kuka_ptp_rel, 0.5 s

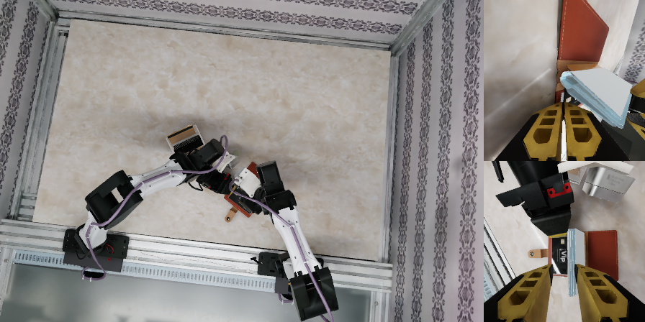R joints 22 71 41 -42 -21 -30, 200 -153 79, 11 43 -90, 84 -52 -15, 29. L joints -45 120 71 -16 40 -34, 215 -92 16, -26 -65 -71, -28 -65 70, 0. Camera 55 -150 1451, 18 2 -98, 11 -99 0

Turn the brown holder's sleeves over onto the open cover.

R: PTP_REL {A1 -1.27, A2 0.95, A3 0.72, A4 -0.29, A5 -0.35, A6 -1.23}
R: GRIP(29.7)
